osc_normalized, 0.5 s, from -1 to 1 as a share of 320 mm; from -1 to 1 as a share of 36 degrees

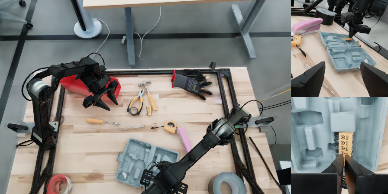R -263 -36 46, -4 6 -100, -46 -89 -4, 0. L 94 138 158, -79 -57 -23, -61 72 32, 47. Camera -323 53 1052, 44 -7 -89, -14 -99 1

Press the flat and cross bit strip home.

[0.007, -0.025, -0.060, -0.026, -0.004, 0.006, 1.00, 0.000, 0.000, 0.000, 0.000, 0.000, 0.000, -0.18]
